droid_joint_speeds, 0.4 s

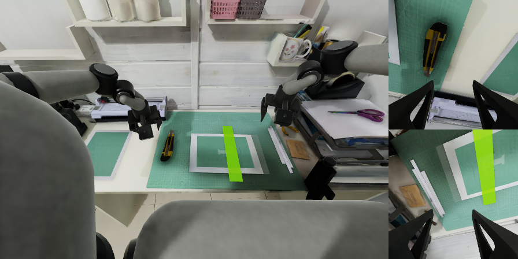R joints -79 57 -77 -88 -19 -45 -64, 468 -229 176, 1 0 -100, 35 94 0, 67. L joints -63 63 -65 -98 -35 -42 -59, 470 240 126, 9 0 -100, -31 95 -3, 67. Torso joints 595. Base. Camera 63 61 547, 70 0 -72, 0 -100 0

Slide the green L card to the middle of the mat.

[0.00, 0.00, 0.00, 0.00, 0.00, 0.00, 0.00, 0.25, -0.14, 0.06, 0.09, 0.41, 0.64, -0.14, -0.43, 0.25, 0.000, 0.000, 0.000, 0.000]
